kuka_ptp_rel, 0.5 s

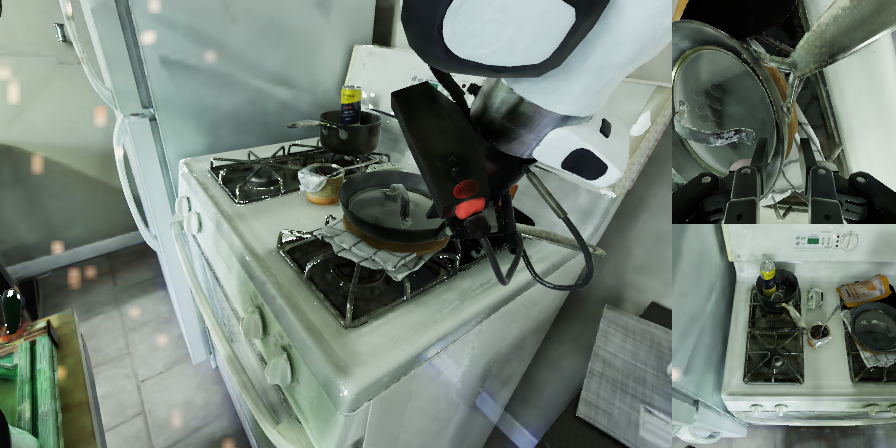R joints -9 10 -16 -112 34 117 -20, 579 -157 115, 20 41 -89, -35 -82 -45, 28. Camera 231 -365 341, 53 66 -53, 79 -61 4

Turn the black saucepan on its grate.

PTP_REL {A1 4.32, A2 -6.61, A3 3.79, A4 0.16, A5 -6.68, A6 -0.71, A7 4.16}
GRIP(55.7)
